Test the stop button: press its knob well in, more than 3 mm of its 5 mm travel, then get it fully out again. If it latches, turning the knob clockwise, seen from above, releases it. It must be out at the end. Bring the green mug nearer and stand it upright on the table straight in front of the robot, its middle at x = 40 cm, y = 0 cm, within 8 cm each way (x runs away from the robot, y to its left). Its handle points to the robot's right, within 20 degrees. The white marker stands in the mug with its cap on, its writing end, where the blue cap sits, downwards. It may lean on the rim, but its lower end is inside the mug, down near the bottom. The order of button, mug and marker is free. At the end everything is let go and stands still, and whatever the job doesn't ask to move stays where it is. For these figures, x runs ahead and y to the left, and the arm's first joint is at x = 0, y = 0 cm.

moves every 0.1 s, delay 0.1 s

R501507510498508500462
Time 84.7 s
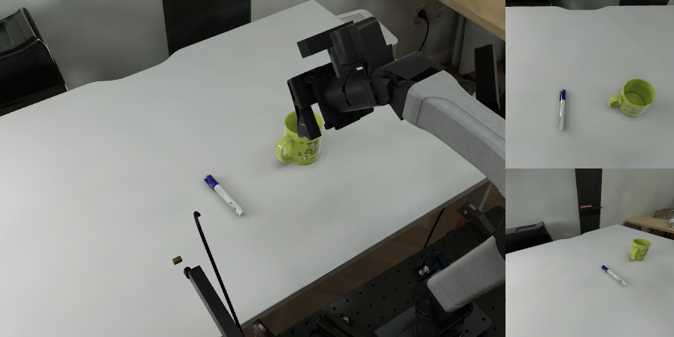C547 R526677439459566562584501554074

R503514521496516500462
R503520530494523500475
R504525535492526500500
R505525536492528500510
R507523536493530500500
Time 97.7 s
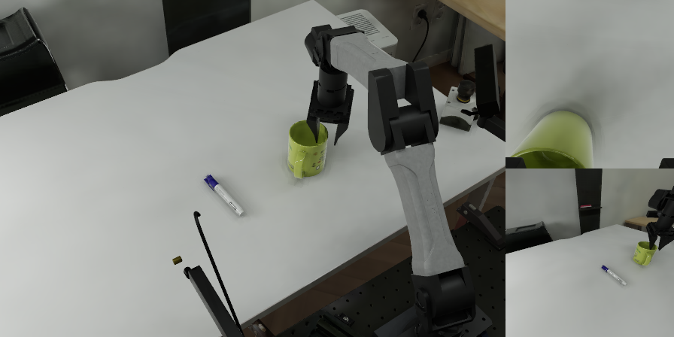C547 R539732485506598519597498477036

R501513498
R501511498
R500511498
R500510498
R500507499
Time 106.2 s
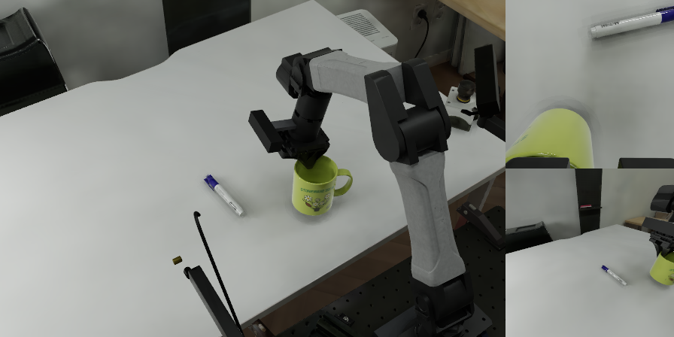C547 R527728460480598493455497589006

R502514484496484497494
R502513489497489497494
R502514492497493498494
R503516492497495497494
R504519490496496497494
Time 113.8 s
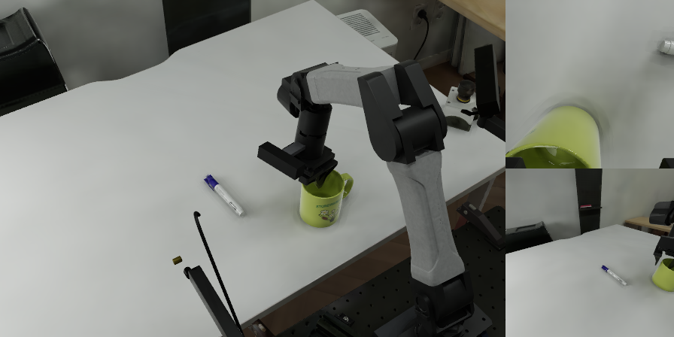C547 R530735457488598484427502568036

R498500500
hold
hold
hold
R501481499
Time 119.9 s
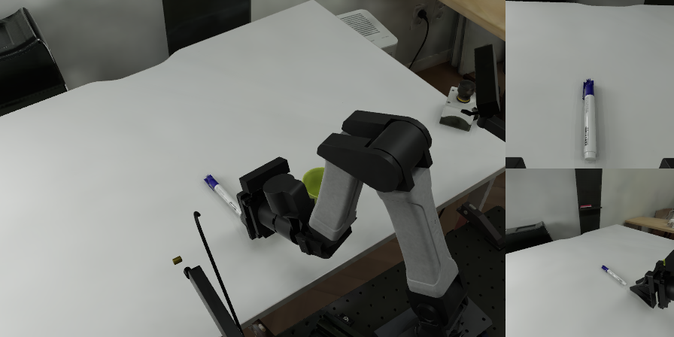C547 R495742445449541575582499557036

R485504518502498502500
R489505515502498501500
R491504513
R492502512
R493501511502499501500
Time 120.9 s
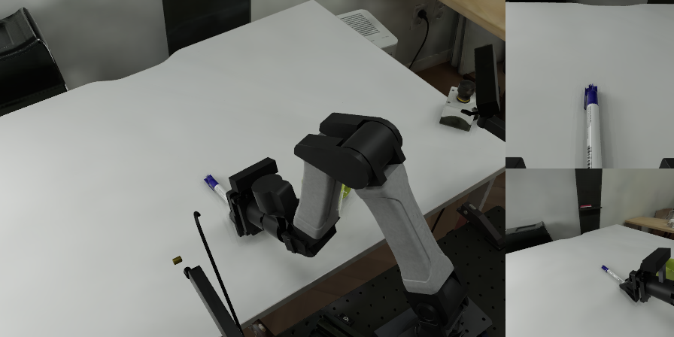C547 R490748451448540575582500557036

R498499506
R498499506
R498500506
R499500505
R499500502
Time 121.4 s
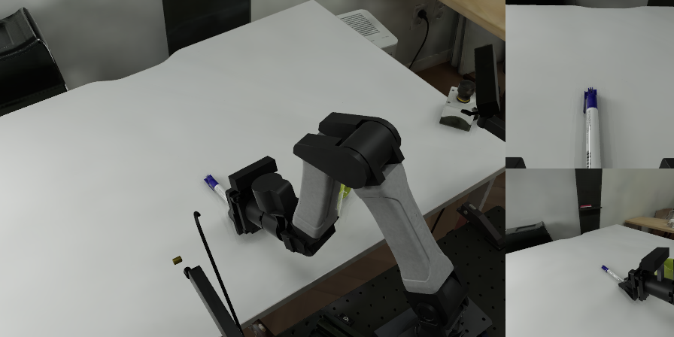C547 R490748452447539576582500557036

hold
R500501500500499500464
R500501499500499500464
R500501500500500500478
R501501500500500500488
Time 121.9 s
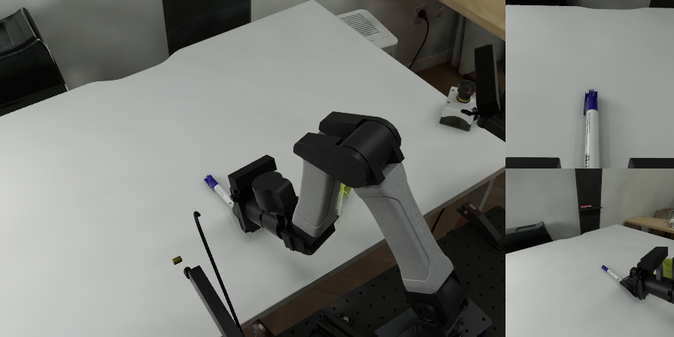C547 R490748452446539575581500558013

R501501500500500500488
R501501500500500500488
hold
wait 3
R501482500498502499490
R501464499495504498490
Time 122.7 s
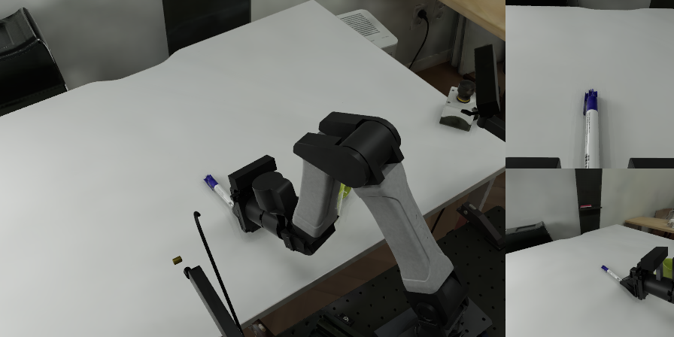C547 R490748452446539575581500558013

R506446497491507497490
R509432497489510498490
R516431494486513498490
R526441488481516495490
R538455480477518492490
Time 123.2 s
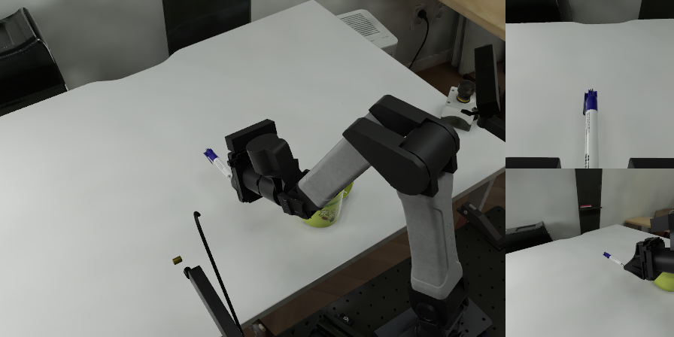C547 R490721453452545575586505551013

R546463476474519490490
R550468474473519489490
R551470473473520489490
R549473472473520490490
R549476470474520491490
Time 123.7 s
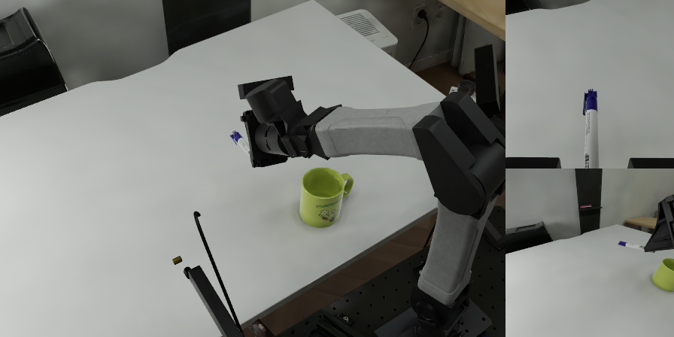C547 R501706450469565569594509533013

R548480469475519491490
R546482469476519492490
R543485470476519493490
R539489471476518494490
R528497475482513495490
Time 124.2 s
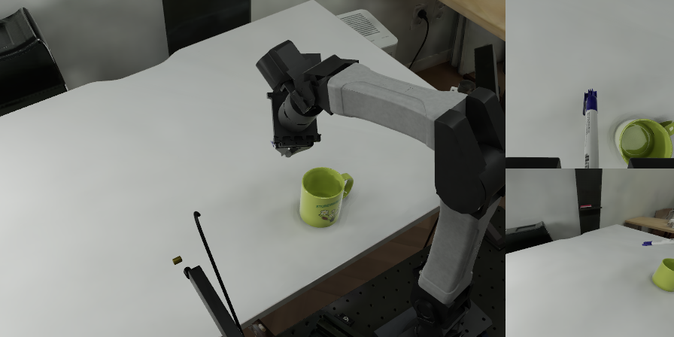C547 R515698444489584554599507509013

R525502476482512495490
R522501477484511496490
R519497481485511497490
R514494487490509498490
R511494488492508498490
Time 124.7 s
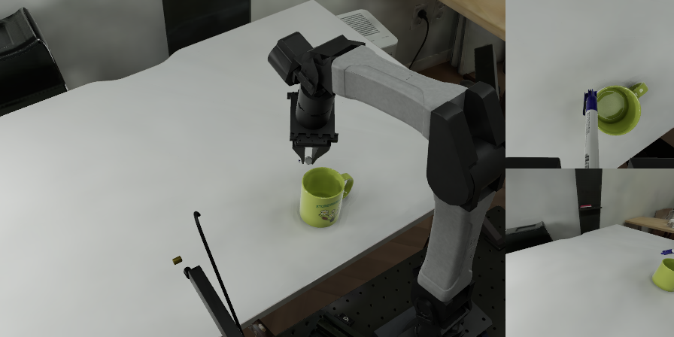C547 R524698439501593537600501494013

R509495489493507499490
R510495490493507499490
R511494491493508499490
R510494492493507499490
R509494491494507499490
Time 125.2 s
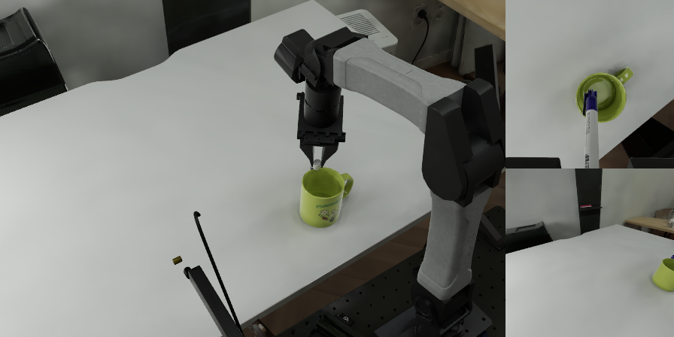C547 R528698437506596527599498487013

R506494492496505500490
R504494494497504500490
R501494496499503501490
R500494498
R500495498
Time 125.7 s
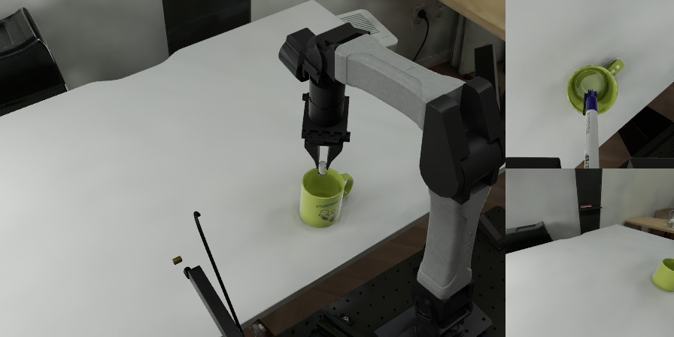C547 R530698435508597522599496483013

R500495498
R500495499
R499495499
R499495500
R500496500
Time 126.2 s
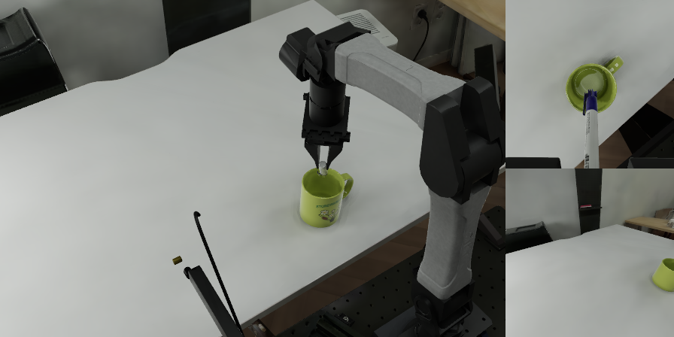C547 R530698435508597522598496482013

R500497500
R500498500
R500498500
R500498500
R500498500
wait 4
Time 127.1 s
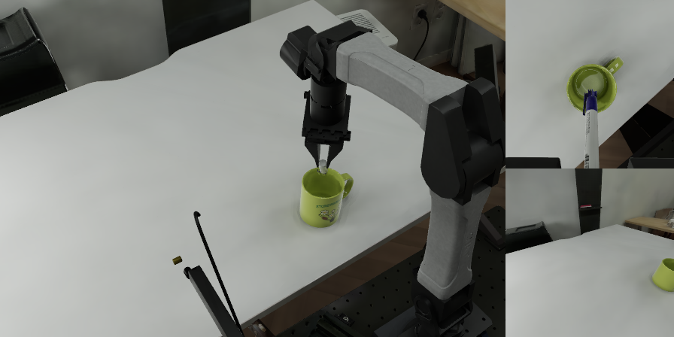C547 R530697435508597522598497481012

hold
R501515505496500500490
R503529509491500501490
R503531510491500501490
R503543512488499501490
R501547511487497501490
R500541508488497502490
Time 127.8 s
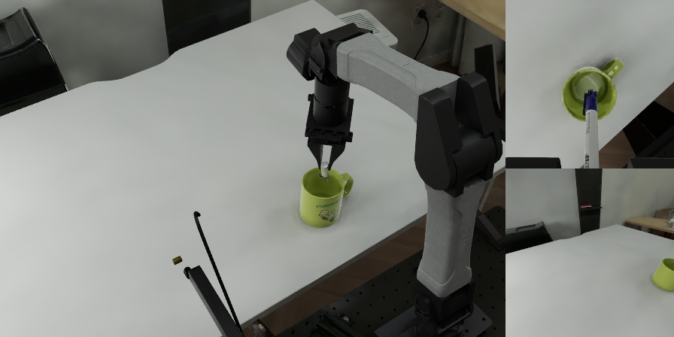C547 R531704438506599514598497479012

R501539509489497501490
R501534507490497502490
R501533507491497501490
R500527506493498501490
R500523506494498501490
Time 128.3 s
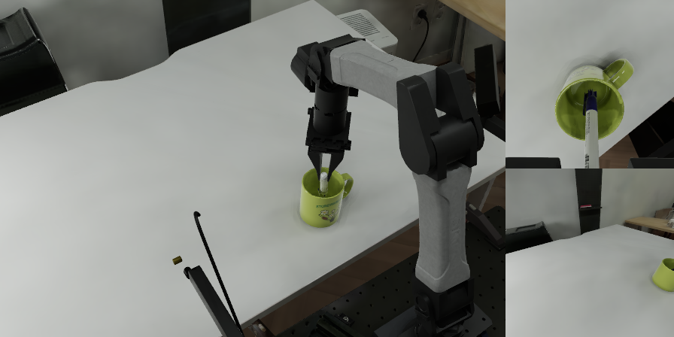C547 R533714441504600504598497480012

R499520506495498501490
R500520506495498501490
R500520507495499501490
R500519507495499501490
R500518507496499501490
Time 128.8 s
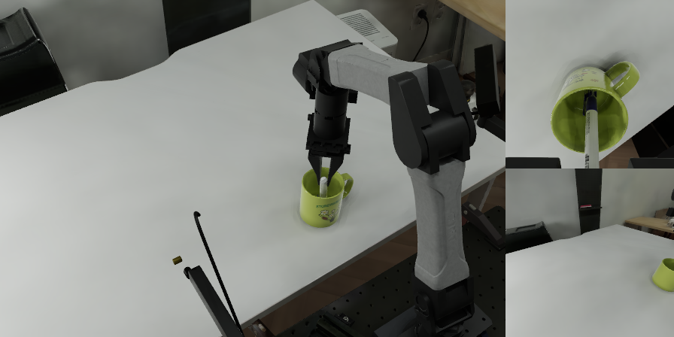C547 R533718442503600499598497481012

R500518506496498501490
R500516504496498500490
R500513504497499500490
R500512503
R500510502
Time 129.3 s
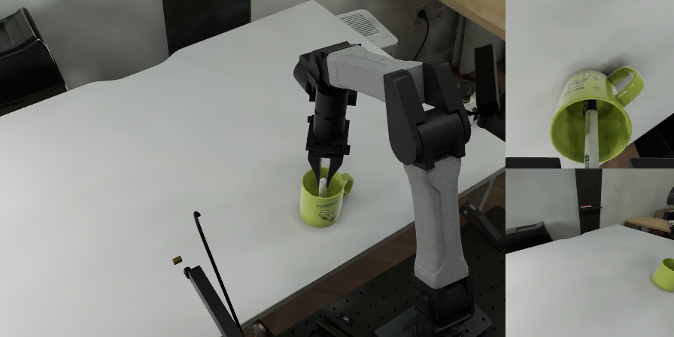C547 R533720443502600497598497481012

R500510502
R500510502
R500509502
R500507501
R500503501
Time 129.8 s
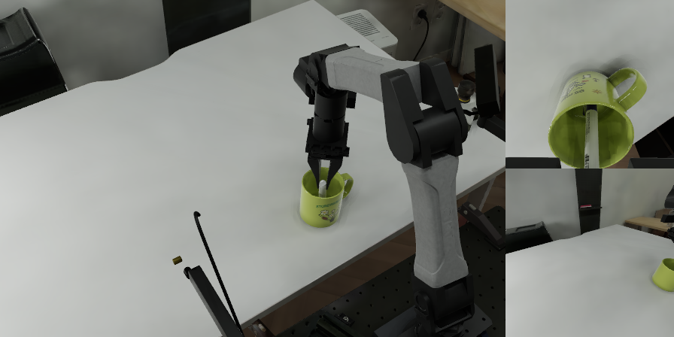C547 R533722444502600496598497481012

R500503501
R500503501
R500503500
R500502500
R500502500
R500502500
R500502500
R500502500
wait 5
R500502500500500500528
R500502500500500500528
R500501500500500500526
R502497497499500499505
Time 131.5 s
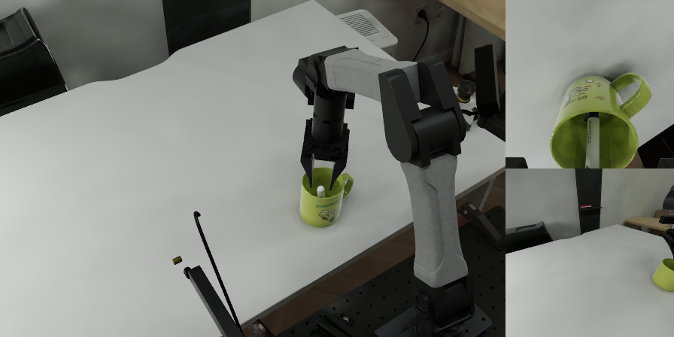C547 R532724445502600496598498482038

R502493495
R502493495
R502493495
R502493496
R501494498
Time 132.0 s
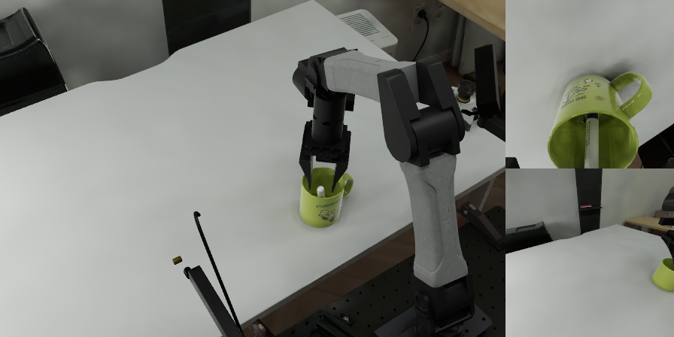C547 R533724444502600495598497482041

R500494500
R499495502
R498495503
R498495503
R498496503
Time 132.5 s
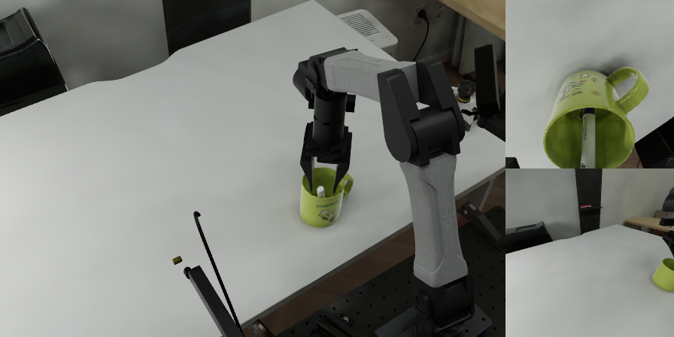C547 R533724443503600493598496482041

R498496503
R499498503
R499500502
hold
hold
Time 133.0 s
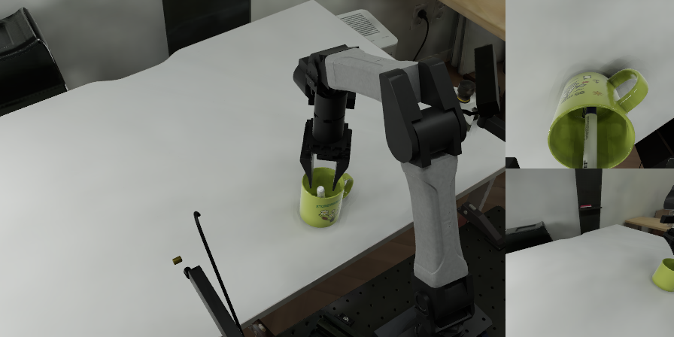C547 R533723444502600495598497482041

hold
R500485500500500500528
R500469501500500500528
R500454501500500500517
R501448498
R513467503502501497500
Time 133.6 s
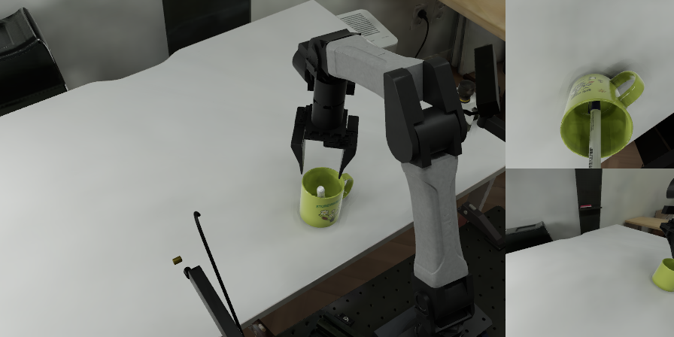C547 R531713447501600499598499482069

R525488511505503495500
R534506520507504492500
R528511517505503493500
R527514522508503493500
R526515526511502492500
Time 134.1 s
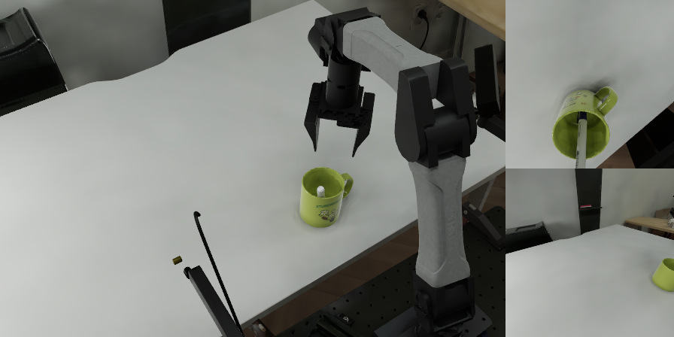C547 R539707453505600507597497476069

R528516530513502492500
R532514535516503491500
R535513539518504490500
R531511536517504490500
R531511537517504489500
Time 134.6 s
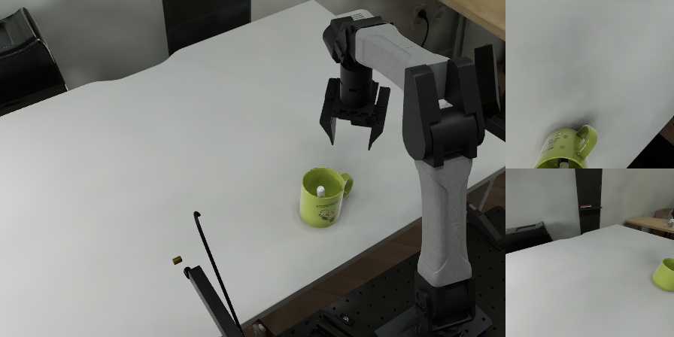C547 R549712463515596522595492471069

R532511537518504488500
R529510532516504489500
R531509532517505489500
R533508535518506488500
R528507530516505490500
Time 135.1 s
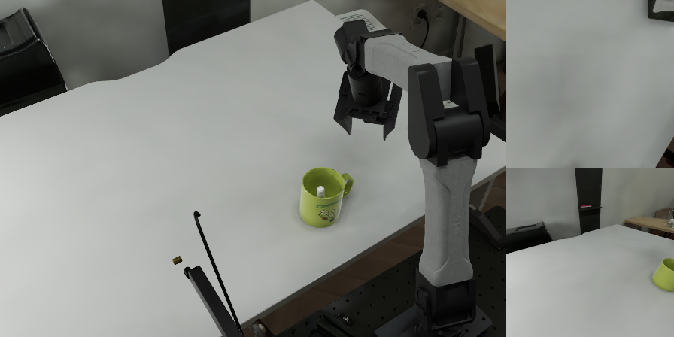C547 R559716475528588538592487464069

R531507531517506489500
R533508532518507488500
R528507526515505490500
R531506527516507489500
R534507530518508488500
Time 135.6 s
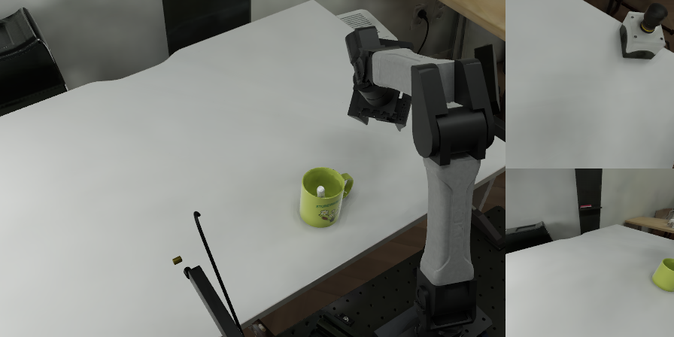C547 R569718485540575552588485454069

R527507523514506490500
R531510523515508490500
R534512525516509489500
R539516526518511487500
R542518526519512486500
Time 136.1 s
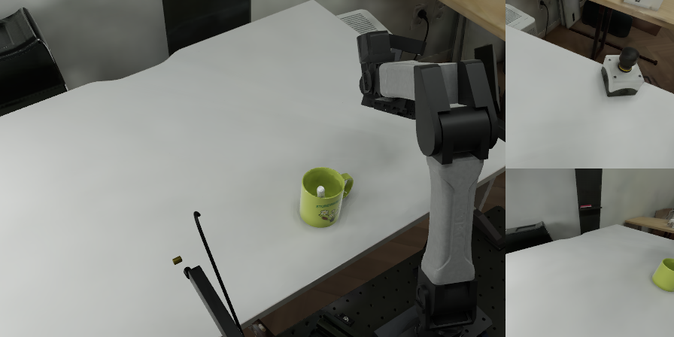C547 R581716495555555564580488442069

R541518524519512486500
R537513522518511488500
R529509517515509490500
R525507513513508491500
R521508509511507492500
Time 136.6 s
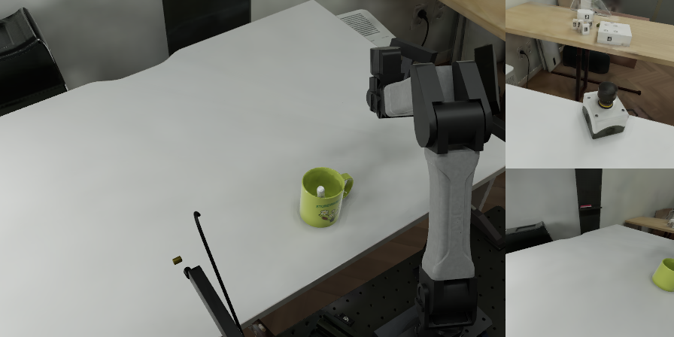C547 R593717504568532566571493430069

R519513506509507493500
R518517502506506494500
R516519500504506494500
R515519498503505494500
R514519498503505494500
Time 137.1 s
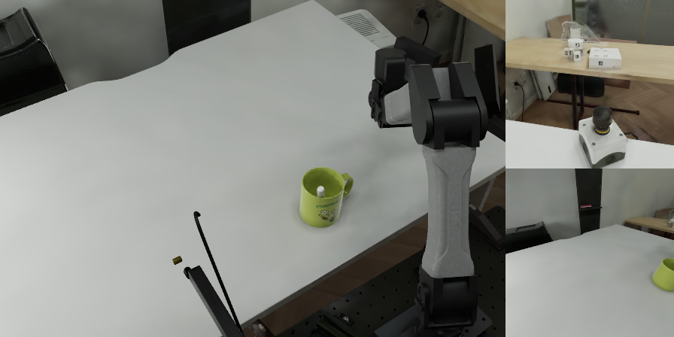C547 R598715508573519565567498426069

R514520498503505495500
R514520497503505495500
R511520496501504496500
R508519495499503497500
R506519494498502498500
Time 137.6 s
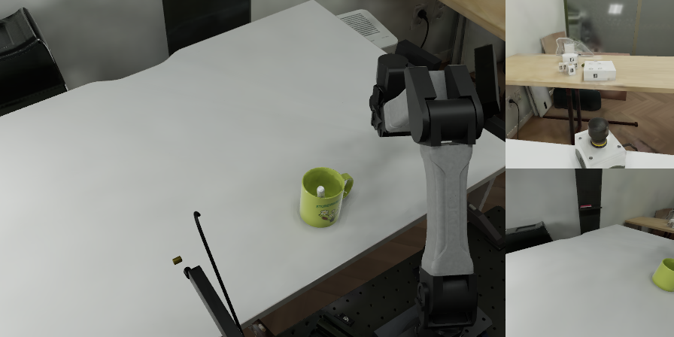C547 R601715509577511563564501423069

R505520494496502498500
R505523494495502499500
R505524493495502499500
R504522494495501499500
R503515495496501499500
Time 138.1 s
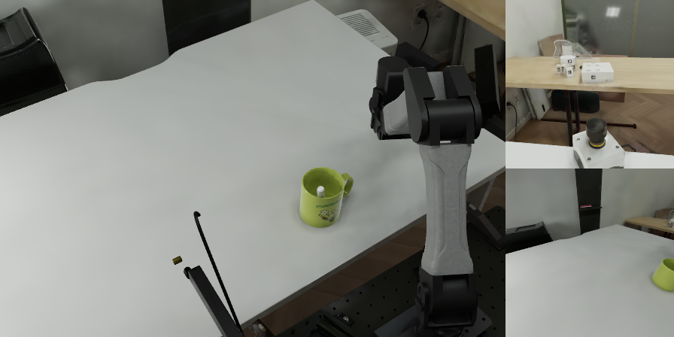C547 R602717509578510562563501422069

R502506497
hold
R499498501
R499498501
hold
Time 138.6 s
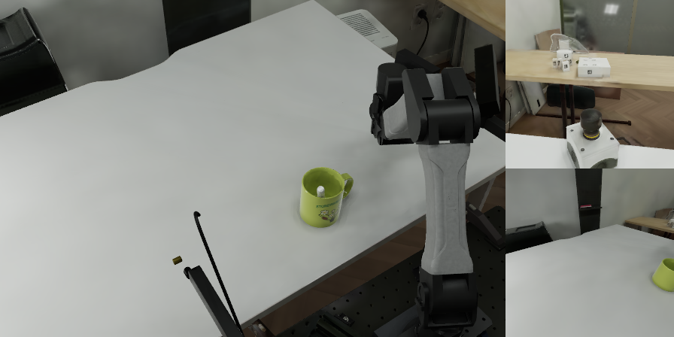C547 R602720507578511561562498422069

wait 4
R506501505503498498500
R512503509506497495500
R519506514508495492500
R523509517508494490500
R524505520510493489500
R521496524513491489500
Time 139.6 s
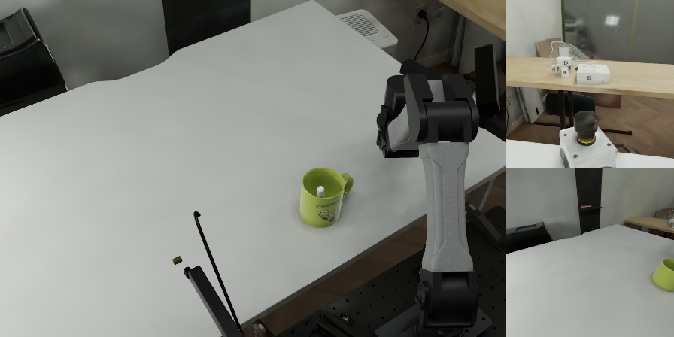C547 R609726509578504563563497422069

R518488526515490489500
R517487525515490489500
R516488524513490489500
R516491523511491490500
R510492517508492492500
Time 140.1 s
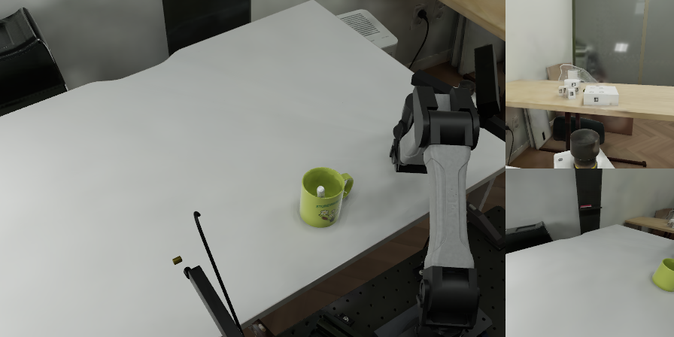C547 R618727516572486568568499427069

R507492516506492494500
R505492516505493495500
R505493517504493496500
R504496513503494497500
R504500510501495498500
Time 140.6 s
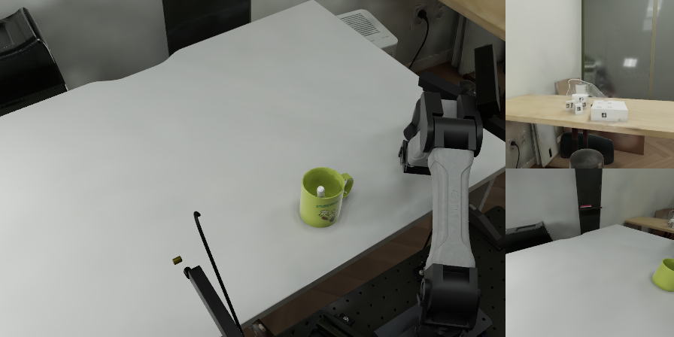C547 R623725521567477571573500431069

R503501510501495498500
R503501511501495499500
R504501512500495499500
R505502511500495499500
R503504510499496500500
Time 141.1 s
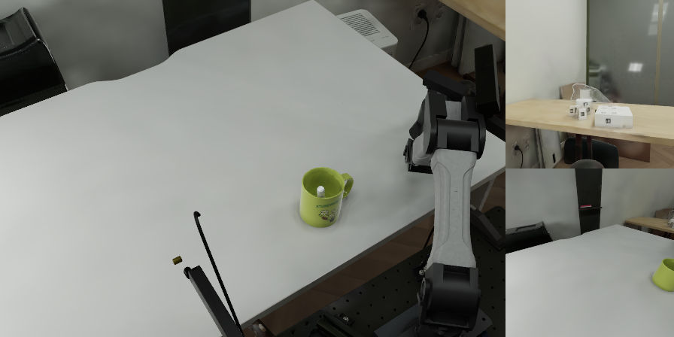C547 R625724523564475572575500433069

R501507507498497500500
R499509506498497501500
R498509505498497501500
R498508505498497501500
R498508505498497501500
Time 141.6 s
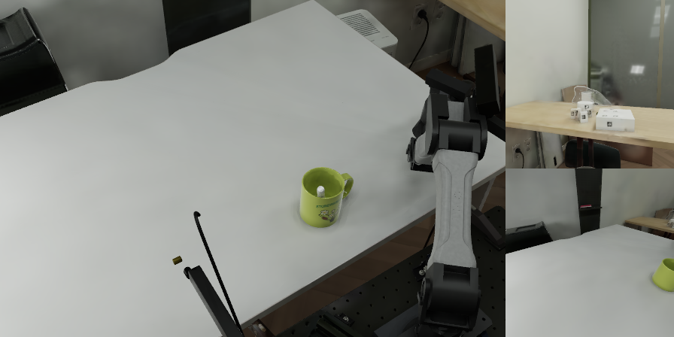C547 R626724524563474573576500435069

R499507504
R500505503
R500503501
hold
hold
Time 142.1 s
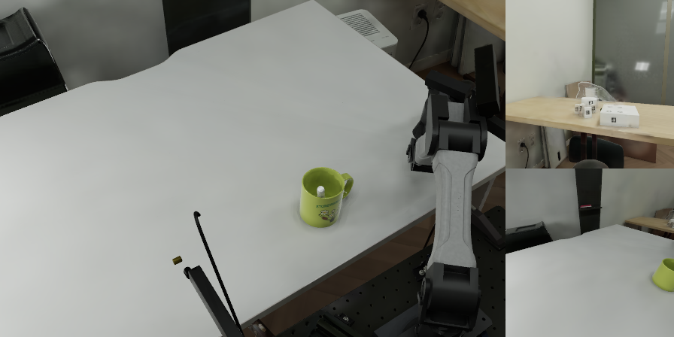C547 R625726525562476575577499436069

hold
R500499500500501500460
R500499500500501500460
R500499500500501500460
R500499500500501500466
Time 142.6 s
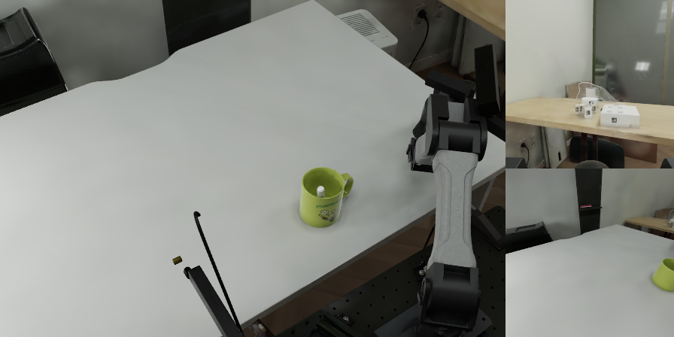C547 R625726526562476575577499436034

R501499499500501500467
R500499499500501500467
R500499499500501499467
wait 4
R501514498497501500490
R501530497493501501490
R501538496491501502490
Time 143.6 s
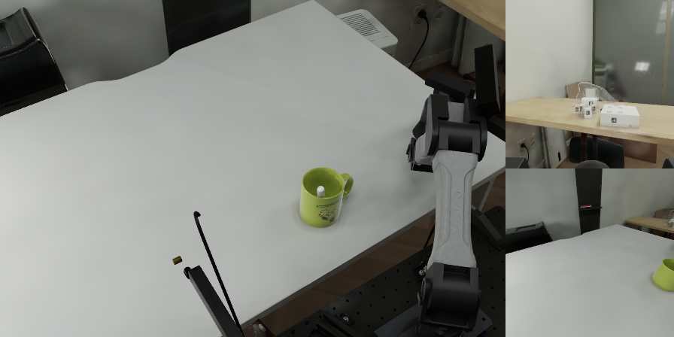C547 R625726526562475575577499436034

R500550493486501503490
R499562490481501504490
R499571488478501505490
R499579486476501506490
R500579486476501506490
R499578486476501505490
R499578486476501505490
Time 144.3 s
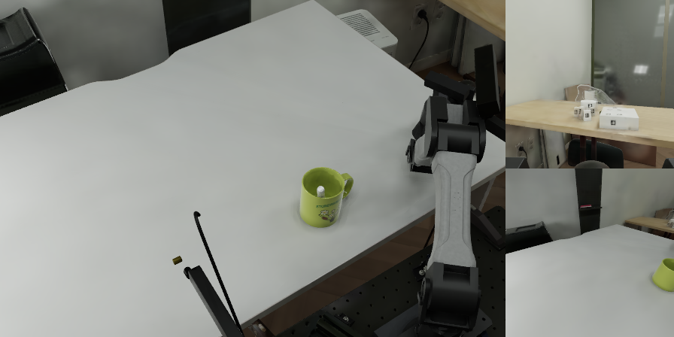C547 R626726526562474574577499436034

R499578486476501506490
R499578486475501506490
R499578486475501506490
R499577486475501506490
R499575486476501506490
